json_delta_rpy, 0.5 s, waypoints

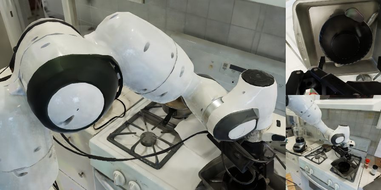R 565 -84 153, 19 -2 -98, 10 100 -1, 85. Camera 6 -371 827, 44 67 -60, 84 -55 0

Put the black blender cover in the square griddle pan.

{"arm": {"position": {"x": -2.9, "y": -0.1, "z": 2.5}, "rotation": {"roll": 0.3, "pitch": 0.0, "yaw": -0.2}}}
